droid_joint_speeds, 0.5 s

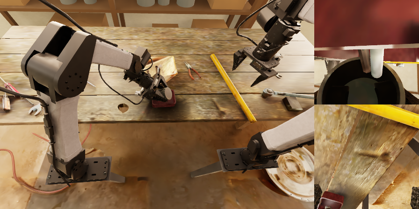R joints -3 92 85 -85 -4 63, 270 -310 177, -4 7 -100, -92 -40 1, 93. L joints -31 120 74 -30 57 -108, 275 -21 60, -33 -79 -53, 93 -37 -3, 54. Camera -70 56 560, 51 -6 -86, -7 -100 3

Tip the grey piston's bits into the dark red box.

[0.00, 0.00, 0.00, 0.00, 0.00, 0.00, 0.00, 0.08, 0.03, -0.06, 0.14, 0.27, -0.04, 0.86]
